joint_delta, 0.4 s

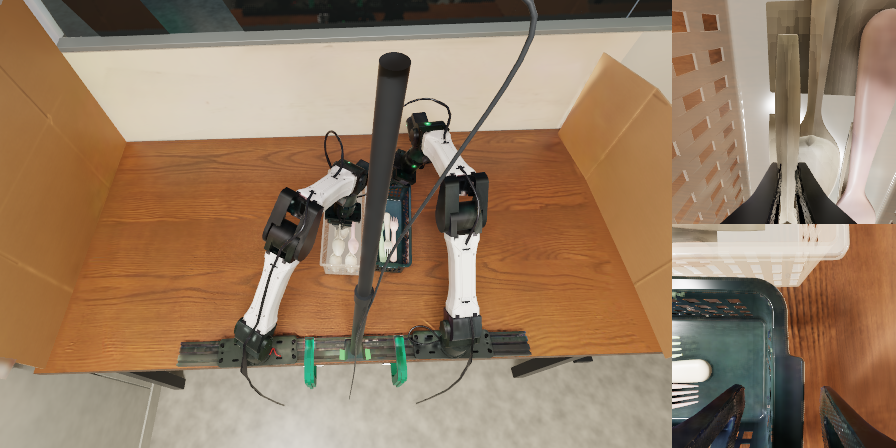R joints 7 134 122 -67 -23 -75, 486 -137 88, 9 40 -91, 99 -14 4, 44. L joints -35 130 106 -69 -5 -30, 359 28 35, -1 13 -99, -9 -99 -13, 10. Camera -199 46 985, 51 -1 -86, -3 -100 -1

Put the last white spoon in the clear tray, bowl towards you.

R502498503496502503501 L500500495502500500490
